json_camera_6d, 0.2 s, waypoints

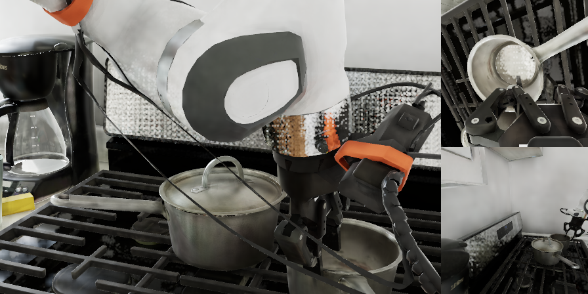R 120 126 622, 19 83 53, -56 54 -63, 44. Camera 432, 0 -96 -29
{"arm": {"position": [0.120, 0.126, 0.622], "rotation": [0.807, 0.172, -0.564, -0.557, 0.536, -0.634], "gripper": 0.044}}

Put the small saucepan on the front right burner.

{"arm": {"position": [0.099, 0.082, 0.585], "rotation": [0.810, 0.171, -0.561, -0.559, 0.514, -0.651], "gripper": 0.044}}
